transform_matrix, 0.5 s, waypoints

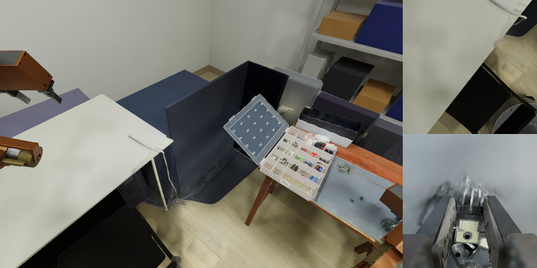R 414 -700 22, -3 -30 -95, -94 -33 13, 15. L 606 457 408, 34 -2 -94, -1 -100 2, 84. Base. Camera 163 -3 728, 70 1 -72, 1 -100 0
right matrix: 0.353 -0.935 -0.030 0.414 -0.896 -0.328 -0.298 -0.700 0.269 0.132 -0.954 0.022; gripper: 0.015
left matrix: 0.941 -0.011 0.338 0.606 -0.004 -1.000 -0.021 0.457 0.338 0.019 -0.941 0.408; gripper: 0.084
base: 0.000 0.000 0.000

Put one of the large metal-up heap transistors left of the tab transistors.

right matrix: 0.353 -0.935 -0.037 0.415 -0.898 -0.327 -0.293 -0.692 0.262 0.136 -0.955 0.044; gripper: 0.011
left matrix: 0.941 -0.012 0.339 0.606 -0.005 -1.000 -0.021 0.457 0.339 0.018 -0.940 0.408
